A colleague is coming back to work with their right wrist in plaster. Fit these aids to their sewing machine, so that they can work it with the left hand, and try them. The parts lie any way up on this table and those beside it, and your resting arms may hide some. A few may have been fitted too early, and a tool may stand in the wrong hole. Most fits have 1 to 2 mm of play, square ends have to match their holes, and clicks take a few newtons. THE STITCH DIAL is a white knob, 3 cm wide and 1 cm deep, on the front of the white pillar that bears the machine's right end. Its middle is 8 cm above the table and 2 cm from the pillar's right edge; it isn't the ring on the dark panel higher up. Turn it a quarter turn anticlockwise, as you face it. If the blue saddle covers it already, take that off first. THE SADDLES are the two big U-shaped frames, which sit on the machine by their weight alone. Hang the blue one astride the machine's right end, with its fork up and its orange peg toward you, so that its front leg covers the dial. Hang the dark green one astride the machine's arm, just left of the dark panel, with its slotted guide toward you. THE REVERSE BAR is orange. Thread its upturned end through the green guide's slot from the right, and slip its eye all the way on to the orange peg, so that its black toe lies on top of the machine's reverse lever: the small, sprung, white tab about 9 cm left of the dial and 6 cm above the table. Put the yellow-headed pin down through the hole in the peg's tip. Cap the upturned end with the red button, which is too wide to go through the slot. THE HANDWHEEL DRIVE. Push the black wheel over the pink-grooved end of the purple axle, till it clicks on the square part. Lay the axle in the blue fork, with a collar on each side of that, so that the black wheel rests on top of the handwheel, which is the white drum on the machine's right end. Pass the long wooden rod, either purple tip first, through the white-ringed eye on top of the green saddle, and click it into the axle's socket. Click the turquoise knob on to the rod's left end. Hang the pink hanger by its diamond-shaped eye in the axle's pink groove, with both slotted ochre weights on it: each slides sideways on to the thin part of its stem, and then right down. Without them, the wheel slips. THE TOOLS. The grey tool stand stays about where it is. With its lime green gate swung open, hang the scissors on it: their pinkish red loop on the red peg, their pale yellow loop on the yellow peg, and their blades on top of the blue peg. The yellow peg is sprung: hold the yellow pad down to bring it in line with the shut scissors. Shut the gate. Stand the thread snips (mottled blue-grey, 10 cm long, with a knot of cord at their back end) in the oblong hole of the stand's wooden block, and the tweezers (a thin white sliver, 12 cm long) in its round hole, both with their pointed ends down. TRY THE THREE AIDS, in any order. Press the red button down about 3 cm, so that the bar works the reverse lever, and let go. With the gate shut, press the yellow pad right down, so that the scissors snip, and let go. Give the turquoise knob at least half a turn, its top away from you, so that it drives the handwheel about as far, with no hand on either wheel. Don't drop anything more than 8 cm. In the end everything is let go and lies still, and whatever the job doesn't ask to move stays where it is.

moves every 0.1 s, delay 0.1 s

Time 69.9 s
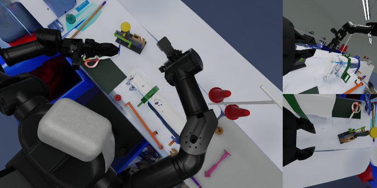C586 R534736312488597523577494564061e541634224 L473718325600508497491589454014e341678293

L512499518483485488490
L512499518483484488490
L512501516483484488490
L512501516483484488490
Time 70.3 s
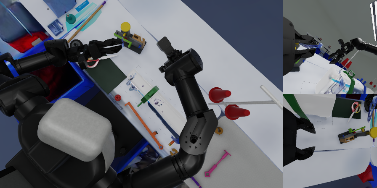C586 R534736312488597523577494564061e541634224 L477716333598492520519574435014e346690285

L512501516483483488490
L512501515483483488490
L512502515483483489490
L512502516483483489490e529526466
